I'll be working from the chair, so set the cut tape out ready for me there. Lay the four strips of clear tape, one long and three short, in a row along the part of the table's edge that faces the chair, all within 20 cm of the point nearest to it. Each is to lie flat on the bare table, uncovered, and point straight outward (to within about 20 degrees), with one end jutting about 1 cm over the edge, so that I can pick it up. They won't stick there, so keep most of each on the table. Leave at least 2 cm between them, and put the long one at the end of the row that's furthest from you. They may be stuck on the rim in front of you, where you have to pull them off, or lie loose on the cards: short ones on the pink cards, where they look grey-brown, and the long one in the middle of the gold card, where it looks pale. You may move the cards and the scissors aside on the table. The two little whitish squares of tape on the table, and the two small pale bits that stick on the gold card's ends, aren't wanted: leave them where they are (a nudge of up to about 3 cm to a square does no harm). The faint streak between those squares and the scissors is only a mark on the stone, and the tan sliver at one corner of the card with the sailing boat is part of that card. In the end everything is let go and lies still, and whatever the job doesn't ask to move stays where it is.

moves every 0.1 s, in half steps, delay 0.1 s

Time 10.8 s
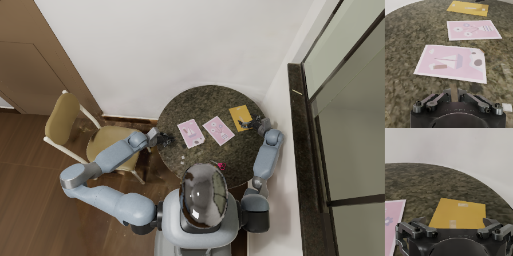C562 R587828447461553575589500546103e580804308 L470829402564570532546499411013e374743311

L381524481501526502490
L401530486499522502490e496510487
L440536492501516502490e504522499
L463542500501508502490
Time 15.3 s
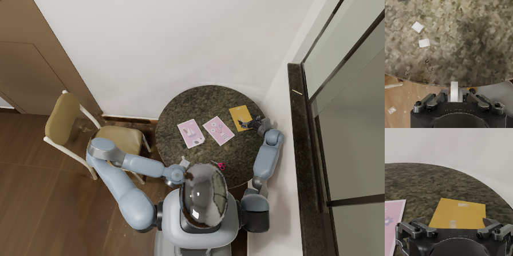C562 R587828447461553575589500546103e580804308 L488841340509598515586500448020e397736343

L500500500500500500480
L500498500500500500483
L500498500500500500488
L500500500500500500488e505492505
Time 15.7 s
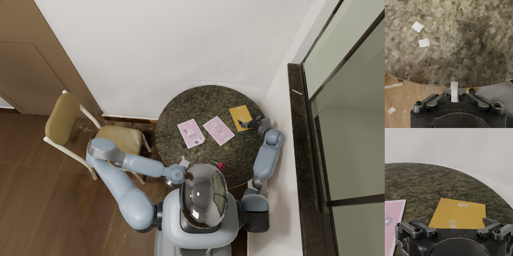C562 R587828447461553575589500546103e580804308 L488841341509598515586500448012e397736343

L500500500500500500488e505492505
hold
hold
L498484499
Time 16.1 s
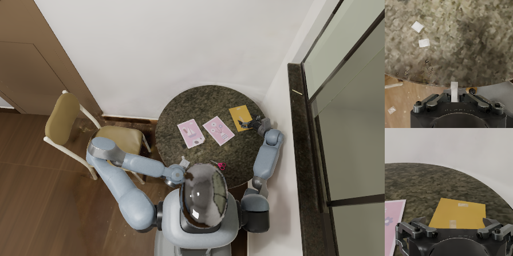C562 R587828447461553575589500546103e580804308 L488841341509598515586500448012e396735343

L495470497
L486454523500512500490
L476448546500524500490
L456460587504530499490
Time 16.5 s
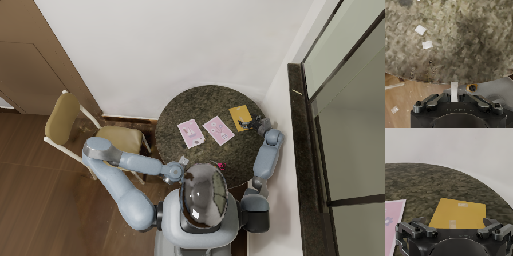C562 R587828447461553575589500546103e580804308 L485833344510599513580499441012e393726340

L441476610504536499490
L428486622502532501490e511346489
L423490625503532503490e546332508
L413490634504534505490e542382503
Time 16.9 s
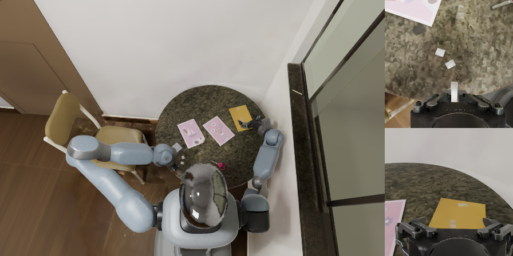C562 R587828447461553575589500546103e580804308 L474830364516598509560498420012e390708335

L411494635503532503490
L414498632503530503490
L422502623502530501490
L425504625502530501490e550482536
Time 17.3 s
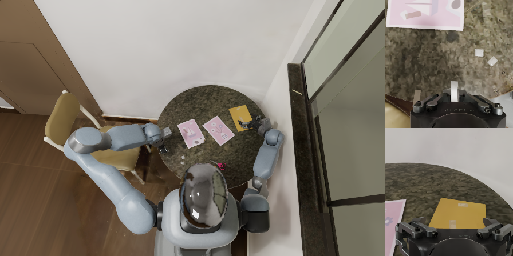C562 R587828447461553575589500546103e580804308 L459830388518598506537499407012e397697338

L424510621503530503490e552498544
L433518602503526503490
L445526580501520502490
L465534547501512502490
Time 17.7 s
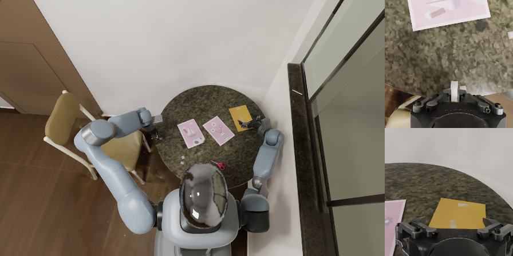C562 R587828447461553575589500546103e580804308 L448833407518598502517499401012e404698345

L479536529501506502490
L490524509
L493506504e496510501
L497498503e493504498
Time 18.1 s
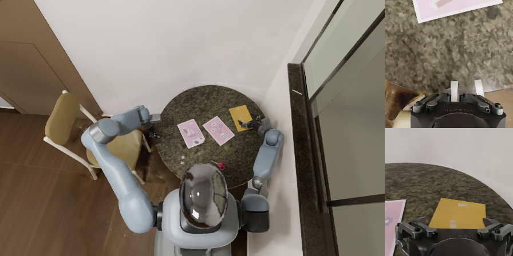C562 R587828447461553575589500546103e580804308 L445838411518598502514500401012e407702348

hold
hold
hold
L498506501
L498512501
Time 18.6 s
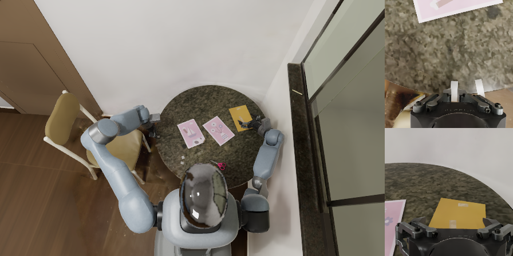C562 R587828447461553575589500546103e580804308 L445838411518598502514499401012e406703348

L499510498500502500514
L500502500502502499513
L501500502500500500510
hold
